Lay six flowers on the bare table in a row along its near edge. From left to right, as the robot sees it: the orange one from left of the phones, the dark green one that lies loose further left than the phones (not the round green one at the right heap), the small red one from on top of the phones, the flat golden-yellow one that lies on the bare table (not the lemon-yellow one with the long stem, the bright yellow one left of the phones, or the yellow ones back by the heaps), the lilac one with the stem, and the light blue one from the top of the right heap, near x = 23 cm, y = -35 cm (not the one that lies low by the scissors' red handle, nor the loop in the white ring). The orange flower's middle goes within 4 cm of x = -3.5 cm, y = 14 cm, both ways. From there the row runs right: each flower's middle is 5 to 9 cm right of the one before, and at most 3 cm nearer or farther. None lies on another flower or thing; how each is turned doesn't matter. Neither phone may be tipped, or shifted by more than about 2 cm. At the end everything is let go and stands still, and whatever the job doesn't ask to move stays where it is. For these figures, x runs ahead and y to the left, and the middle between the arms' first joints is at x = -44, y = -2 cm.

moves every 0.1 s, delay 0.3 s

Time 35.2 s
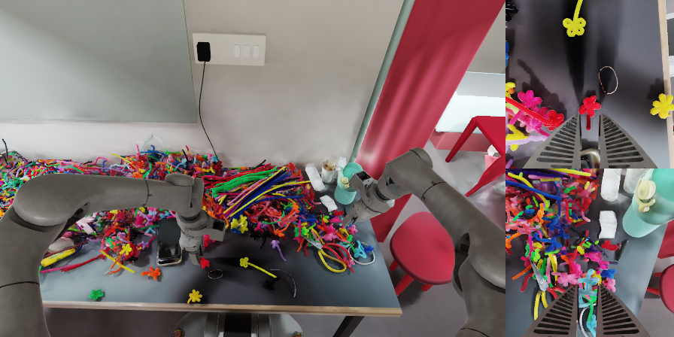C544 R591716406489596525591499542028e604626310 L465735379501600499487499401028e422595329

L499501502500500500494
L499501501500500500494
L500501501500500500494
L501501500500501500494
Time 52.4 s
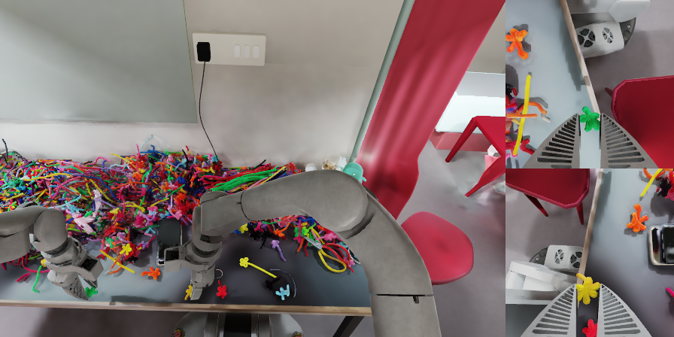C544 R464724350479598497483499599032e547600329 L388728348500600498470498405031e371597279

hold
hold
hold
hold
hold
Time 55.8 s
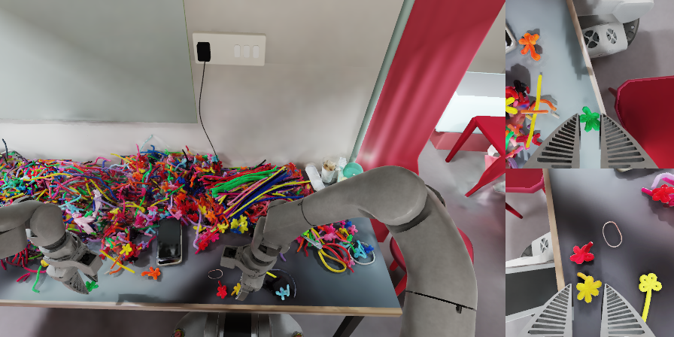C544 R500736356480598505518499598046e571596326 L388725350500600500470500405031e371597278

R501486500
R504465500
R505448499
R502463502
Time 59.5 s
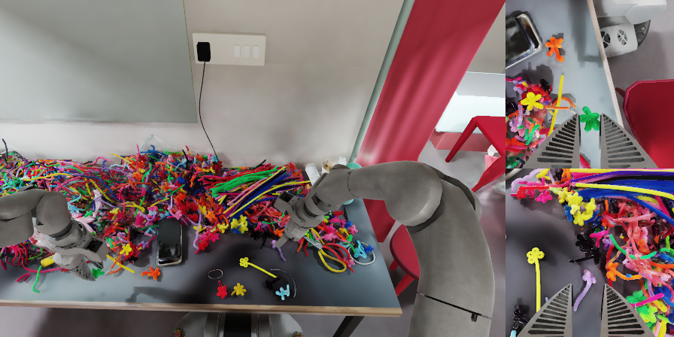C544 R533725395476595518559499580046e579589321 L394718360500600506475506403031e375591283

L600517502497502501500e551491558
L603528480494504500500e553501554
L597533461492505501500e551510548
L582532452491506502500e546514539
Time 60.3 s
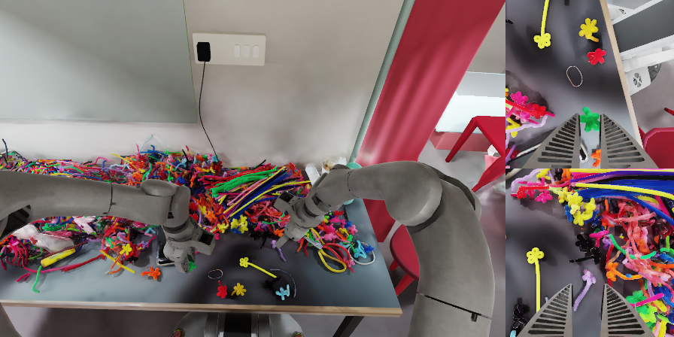C544 R533725395476595518559499580046e579589321 L463721362501600503472504404031e408583318

hold
hold
hold
hold
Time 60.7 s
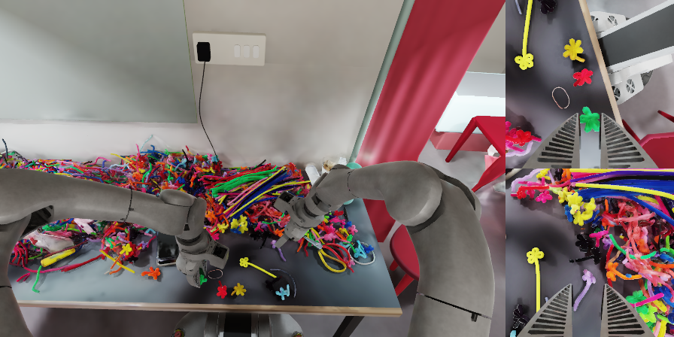C544 R533725395476595518559499580046e579589321 L469724356501600500470500405031e412585322

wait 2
L500506500
L500512500
L500515500
L499516500
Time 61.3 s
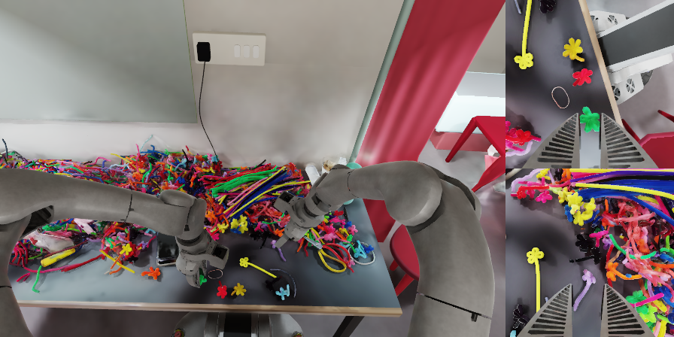C544 R533725395476595518559499580046e579589321 L469725356500600500469500405031e413586322

L499515500
L499515501
L500515501
L500513500
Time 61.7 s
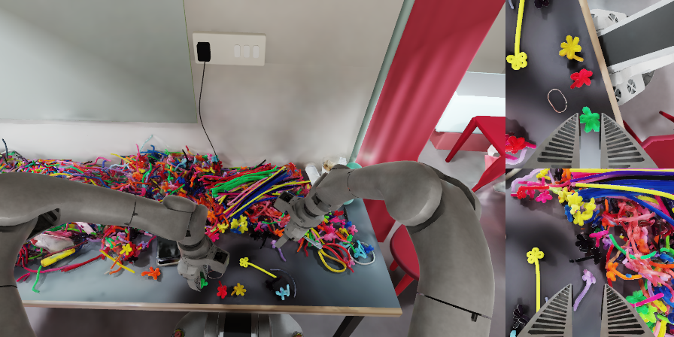C544 R533725395476595518559499580046e579589321 L469730356500600500470500405031e413589324

L500512500
L501511501
L501509501
L500506501
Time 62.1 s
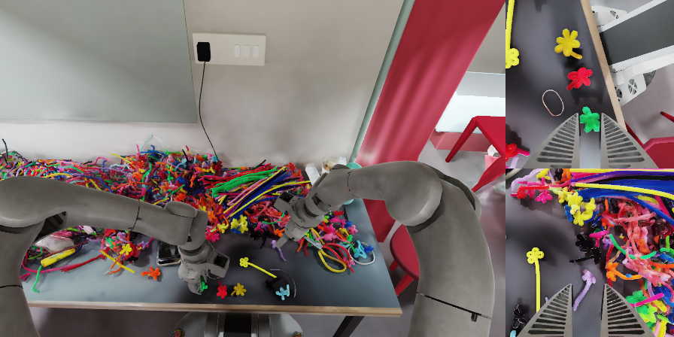C544 R533725395476595518559499580046e579589321 L469735356500600500470500405031e414592325

L500503501500500499514
L500502501500500499514
L500501502500500500509
hold
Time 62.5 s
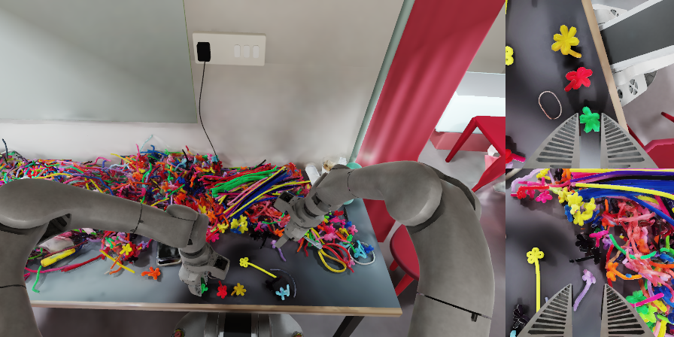C544 R533725395476595518559499580046e579589321 L469738355500600500470500405033e415594326

hold
hold
hold
L500493500
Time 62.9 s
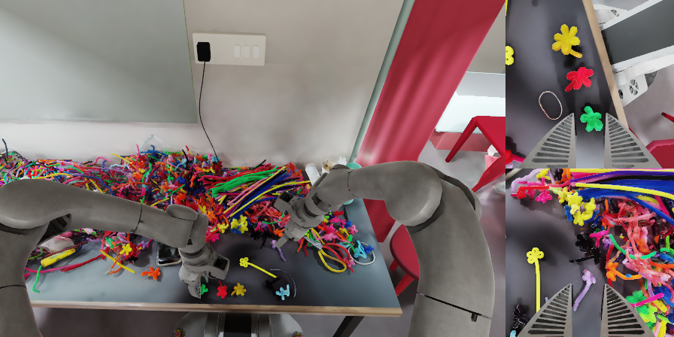C544 R533725395476595518559499580046e579589321 L469739356500600500470500405044e415594326

L500486499
L501465500
L501448500
L499464503
L499487504
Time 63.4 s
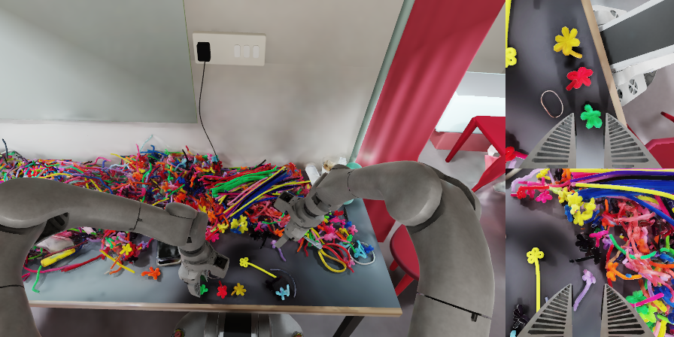C544 R533725395476595518559499580046e579589321 L469735355500600500469500405044e414592325

L499498499
L499499498
L499499499
L499499499
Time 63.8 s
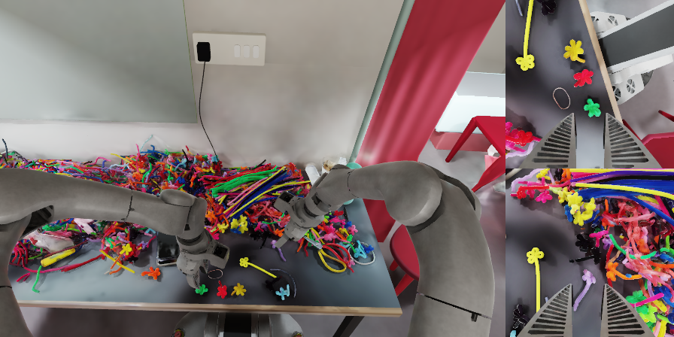C544 R533725395476595518559499580046e579589321 L469724356501600500469501405044e412585322

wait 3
L490500507500493499500e494501498
L464501524501476499500e480506493
L430502541502459499500e465511486
L406506535501450500500e458515481
L405509518499453501500e461515479
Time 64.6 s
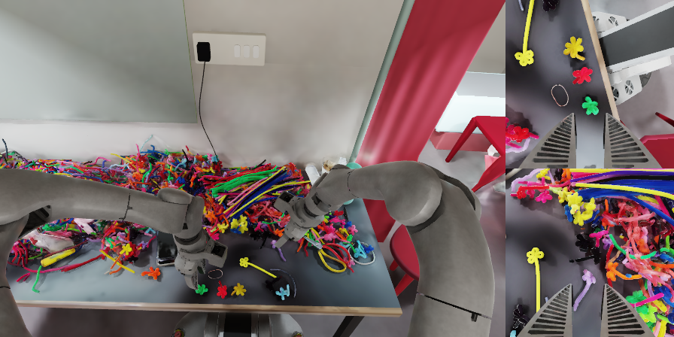C544 R533725395476595518559499580046e579589321 L466724358501600500478500402044e410586321

L432508503499469501500e473511484
L469505499500487500500e487505492
L493501501500497500500
L499499504
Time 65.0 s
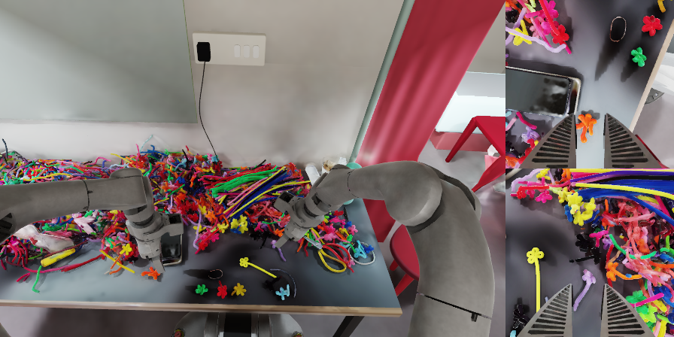C544 R533725395476595518559499580046e579589321 L433726370500600500538500407044e397590315

L500500503
hold
hold
R499500500499500498495 L500501501500497500514
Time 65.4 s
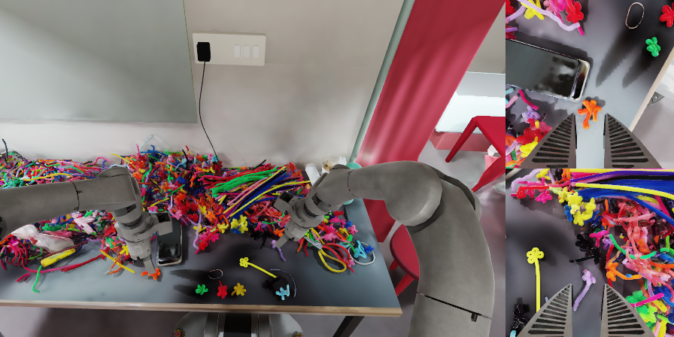C544 R533725395476595518559499580046e579589321 L428727369500600500545500410044e395591313

R498501501498500496495 L500502501500495500514
R496502501496501495500 L498503500500494500508
R495502501496500495500e491514508 L498504499500494500500
R497502500498500497500e500514505 L497503499500496501500e505496502
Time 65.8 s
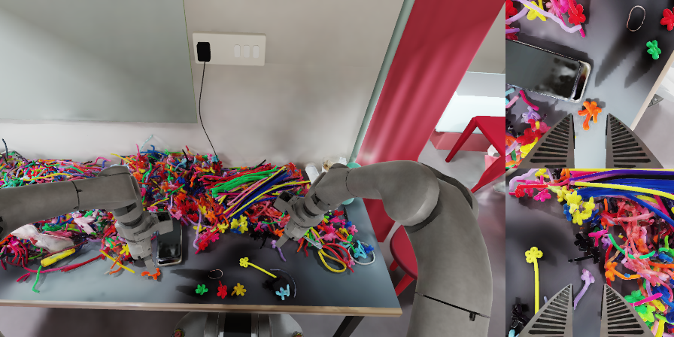C544 R534726395478596518559499580043e578590322 L429726370501600500547500412053e395591313

R503505499498501498500 L497504498500497501500e507494503
R501504500498501497500 L501500505501497500500
R497503500498500497500 L500501505501497500500
R497503500497500497500 L499503502501497500500
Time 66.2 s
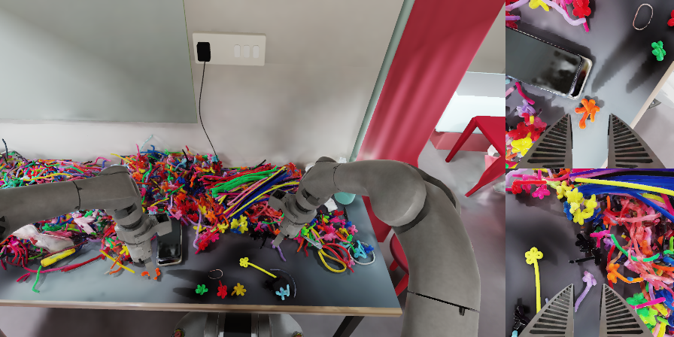C544 R532726396483597514559499580041e575593324 L428728369500600499553499415057e395592314

R497503500497500498500 L499505499500497500500
R496503500498500498500e493511505 L498505498499496501500e507497504
R497504499498500497500e493511504 L498505499499496501500e508495504
R500504499498501497500 L500500506
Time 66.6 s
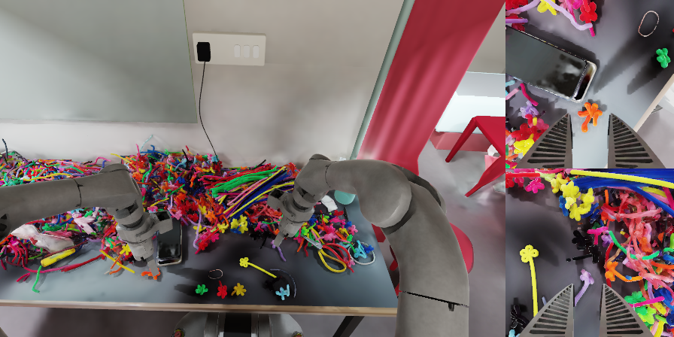C544 R533727396486598511560499580041e571596326 L429728370501600501556500417057e396591315

R499503499 L500501504
R497503499 L500503502
R497503499 L500505501
R497503499 L500505500e505496502
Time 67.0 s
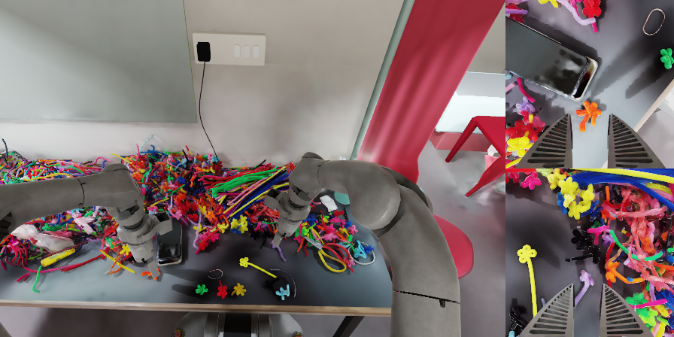C544 R532729397490599509560499580041e569599327 L428730370500600499560499420057e398591316

R497503500 L500505500e506495502
R497502500 L501500506
R497502500 L500501504
R497503501 L499503502
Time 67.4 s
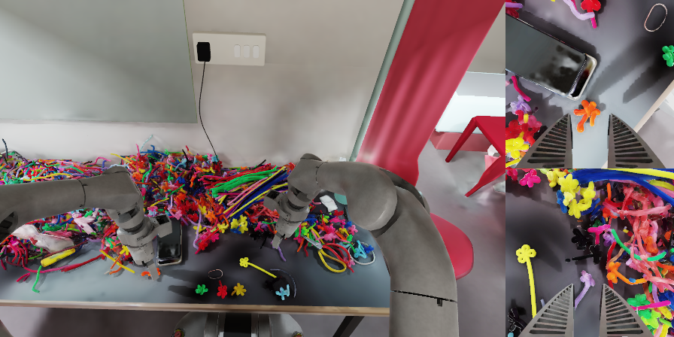C544 R532730396490599509560499580041e568600328 L428732369500600499560499420057e399591317

R497503501 L499504501
R497503501 L499505500
R497503501 L500506500
R497502501 L500505501e504498502
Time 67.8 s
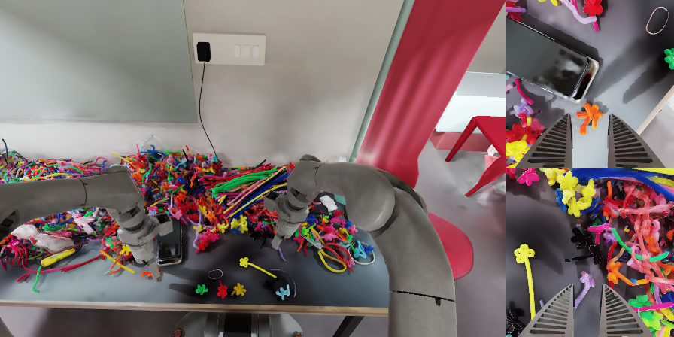C544 R532732396490599508560499580041e568601328 L428732370500600500560500420057e400590317

R497502501 L500504500e505497502
R497502502 L500502504
R496503502 L500502504
R497502501 L500503502
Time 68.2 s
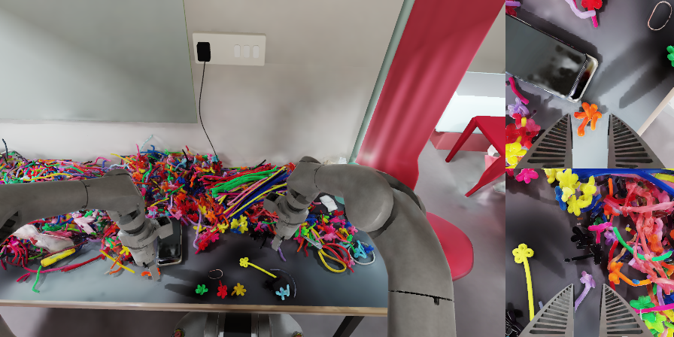C544 R532733396490599508560499580041e568602328 L428735369500600499560499420057e401591318

R497502501 L499504500
R497502501 L500505500
R497503501 L500505500
R497503501 L500505500
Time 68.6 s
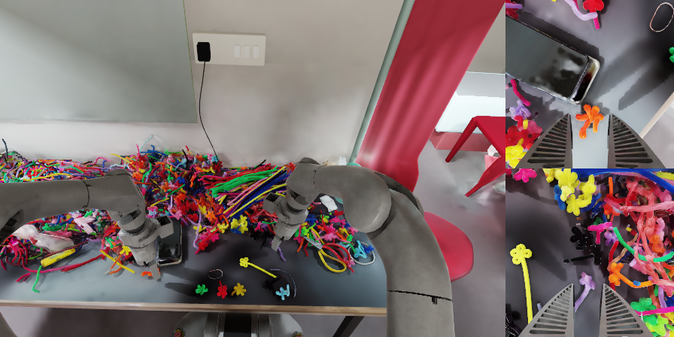C544 R532734396490599508560499580041e567603329 L428735370500600500560500420057e401591318

R497503502 L500505500
R497502502 L500504500
R497502501 L500504501
R497502501 L500504501
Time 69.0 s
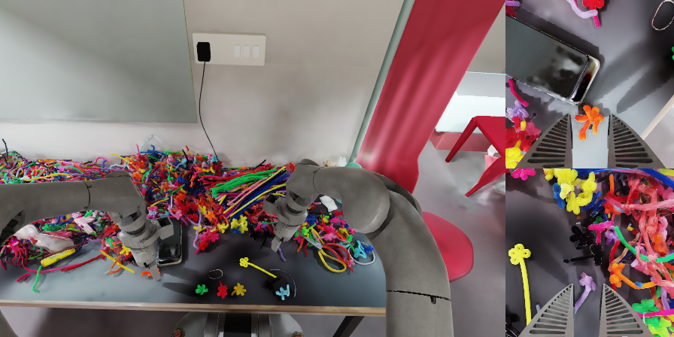C544 R531735396490599508560499580041e567604329 L428736370500600500560500420057e401591318

R497501501 L500503500
R497502501 L500504500
R497503501 L500505500
R497502501 L500504500
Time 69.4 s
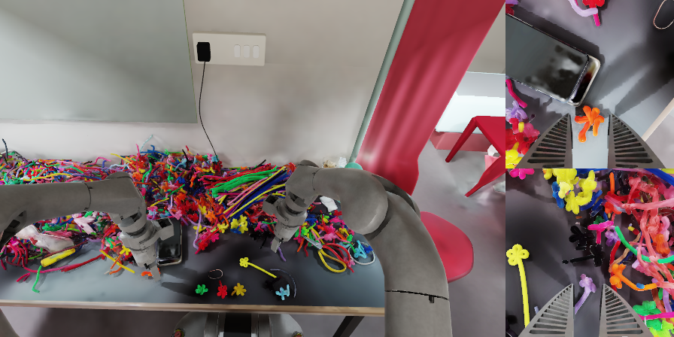C544 R531736396490599508560499580041e567605329 L428737370500600500560500420057e402592319

R497501501 L500503501
R497501502 L500504501
R497501502 L500503501
R497500501
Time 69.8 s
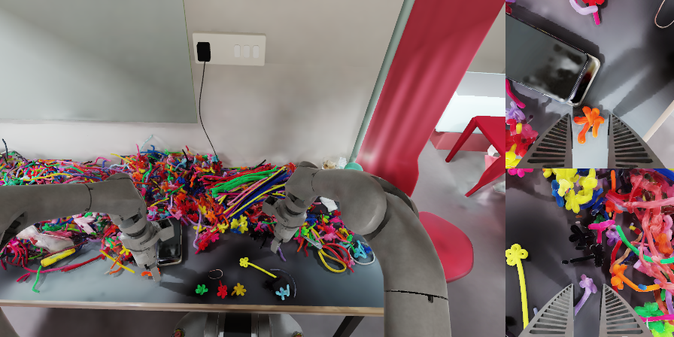C544 R531737396490599508560499580041e567606329 L428738370500600500560500420057e402593319

R497499501
R497499501
R497499501
hold
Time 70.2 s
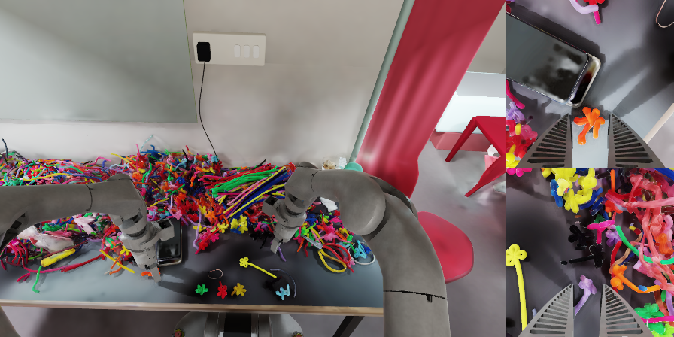C544 R531738397490599509560499580041e567606329 L428739370500600500560500420057e402593319

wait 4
R501500500500500500495 L500500500501500500495
R501500500500500500495 L500500500501500500495
R500500500500500500495 L501500498500500499495
R500500500500500500495 L501500499500500500495
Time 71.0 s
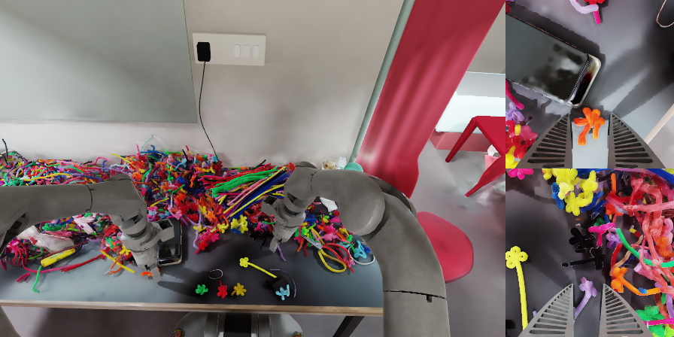C544 R530738397490599509560499580040e566606329 L428739370500600500560500420056e402593319

R501500499500500500495 L500499499500500500495
R501500500500500500495 L500500499500500500495
R500500500500500500495 L499499500500500500495
R500500500500500500495 L499500500500500500495
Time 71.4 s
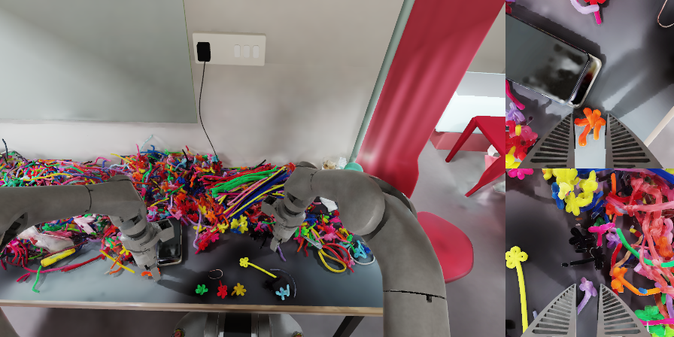C544 R530738397490599509560499580032e566606329 L428739370500600501560500420048e401593319

R500500500500500500495 L499500500500500500495
R500500500500500500495 L499500500500500500495
R500500500500500500495 L500500500500500500495
R500500500500500500495 L500500500500500500508
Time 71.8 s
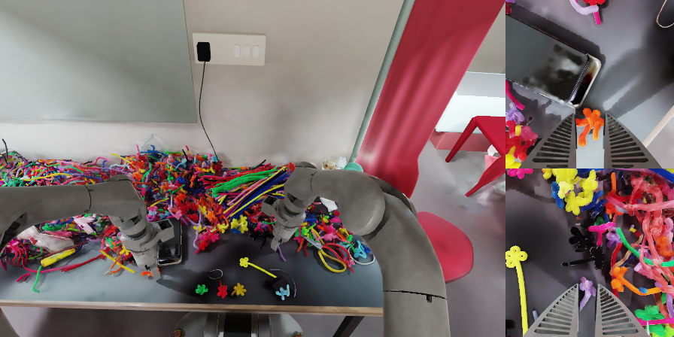C544 R530738397490599509560499580024e567606329 L428739370500600501560500420043e401593319

R500500500500500500495
R500500500500500500508
R500493500 L500493500
R500487500 L500487500
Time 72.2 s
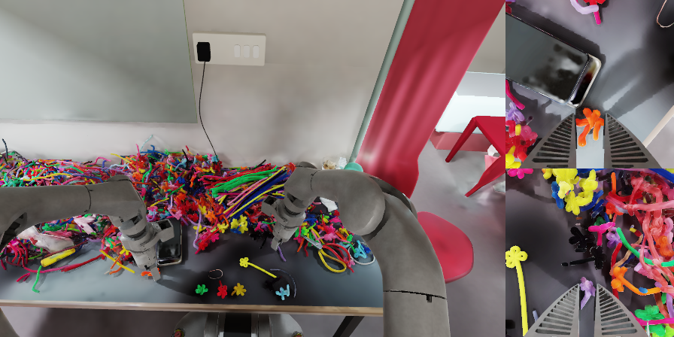C544 R530738397490599509560499580022e567606329 L428739370500600501560500420043e401593319

R500467500 L499468501
R500451500 L499452500
R500464503 L499466503
R500485503 L499488503
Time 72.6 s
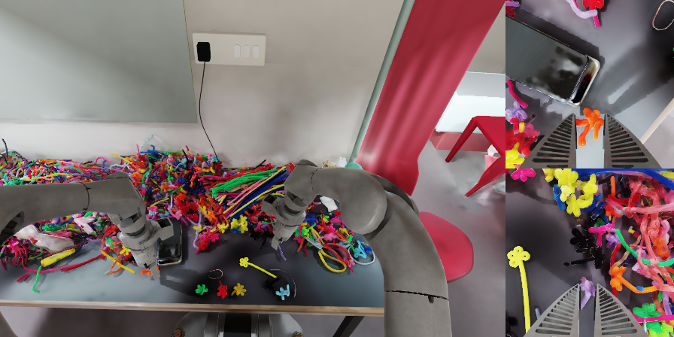C544 R530734397490599509560499580022e567604329 L429735370501600500560500420043e401591318

R500497500
hold
hold
hold
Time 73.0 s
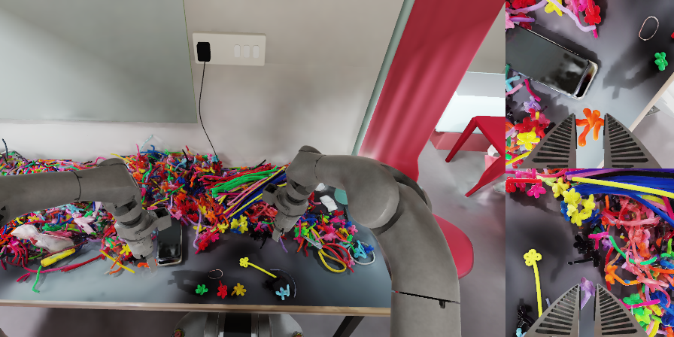C544 R530724397490599509560499580022e567597327 L429725370501600501560500420043e400585315

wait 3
R498501496500498500500e502498499
R494503485499493499500e503494498
R489504472499487499500e505490496
R482503460499482499500e508485494
R477501451500478499500e509482492
R473499447501475500500e509481491
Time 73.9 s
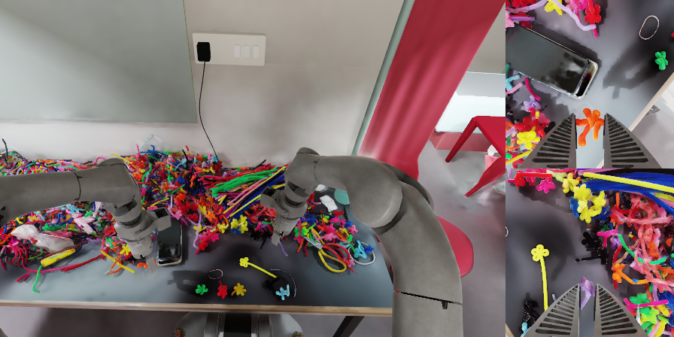C544 R529725392490599507554500584022e568595326 L428725370500600501560500420043e400585314

R472496446501475502500e508482491
R473494449501477503500e507484491
R477493459501482502500e506488493
R485495475501489502500e503493496
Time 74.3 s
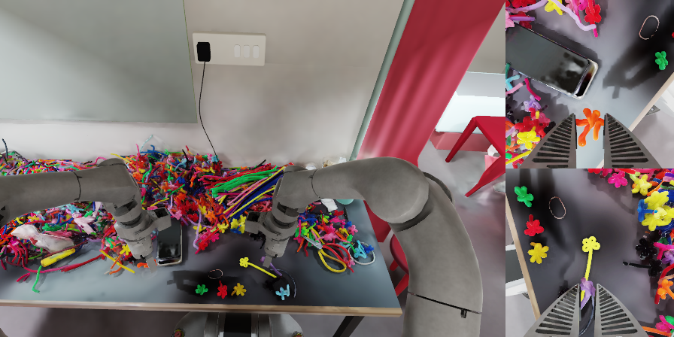C544 R519725372490599503525500597022e571589324 L428725370500600501560500420043e400585314

R495498491501495501500e502497498
hold
hold
hold
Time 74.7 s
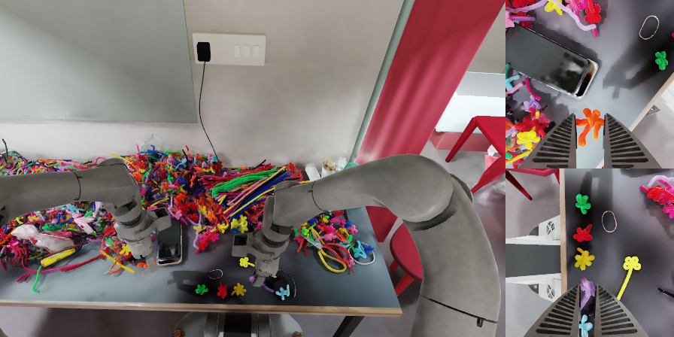C544 R510723358486599501504500600022e573584321 L428725370500600501560500420043e400585314

hold
hold
hold
hold
L519499496500506500500e507498504
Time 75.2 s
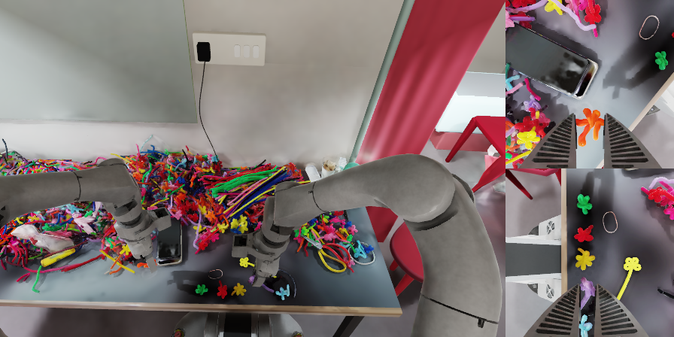C544 R510723358486599501503499600022e573584321 L428725370500600501560500420043e401585315

L560498481500520500500e521493511
L589498463499530500500e532491515
L573502460499526500500e529494513
L532504476499513501500e515498507
L509502493499504500500
L502502499
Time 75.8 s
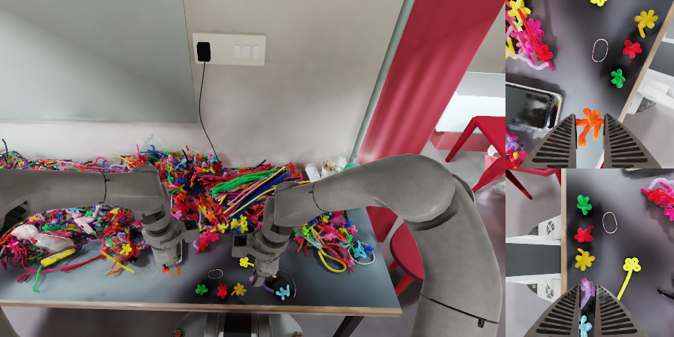C544 R510723358486599501503499600022e573584321 L452724361501600501536501407043e407582318

hold
hold
hold
hold
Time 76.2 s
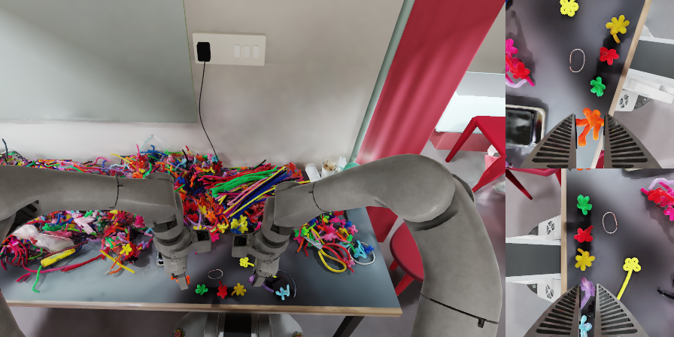C544 R510723358486599501503499600022e573584321 L457724357500600500529500404043e410582319

hold
hold
R501506500 L500506500
R500512500 L500512500
